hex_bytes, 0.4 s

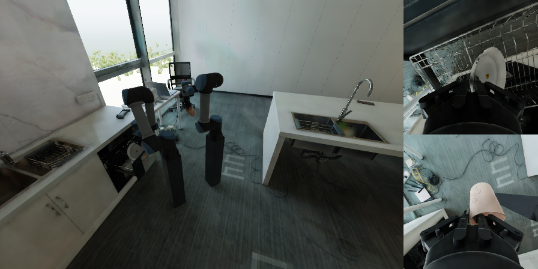R -165 778 1651, 3 100 4, 78 0 -62, 9. L -667 1075 1357, -4 100 8, -61 4 -79, 9. Camera 861, 0 57 82, 100 0 0

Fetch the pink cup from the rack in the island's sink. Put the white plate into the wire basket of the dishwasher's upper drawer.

800800800800800800FF08097FE80680080080094B
